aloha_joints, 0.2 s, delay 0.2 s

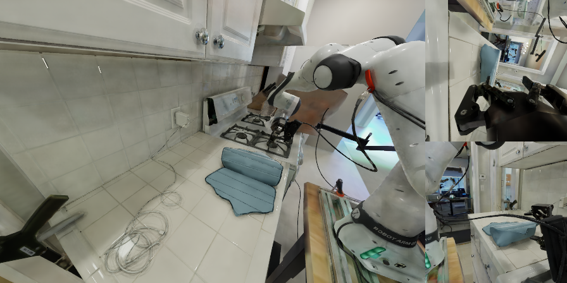R joints -23 41 -37 -100 49 57 -86, 368 -215 129, -1 97 -23, -18 22 96, 88. Camera 361 480 455, 39 -77 -51, -87 -49 7
[-0.401, 0.721, -0.642, -1.754, 0.856, 0.990, -1.497, 1.00]

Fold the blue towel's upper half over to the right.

[-0.432, 0.686, -0.661, -1.658, 0.823, 0.893, -1.417, 1.00]
